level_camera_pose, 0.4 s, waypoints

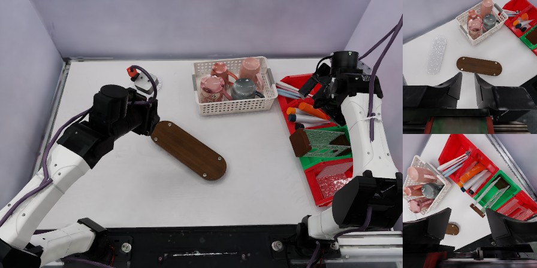R 346 716 526, 22 82 53, 74 21 -64, 91. L -137 681 470, 42 49 76, 88 -1 -48, 35. Camera 946, 0 86 52, 100 0 0
R586679382522582553574521436091 L466670368542549576588499452035

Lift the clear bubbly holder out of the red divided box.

R603698349535587536530527408092 L466670368542549576588499452036
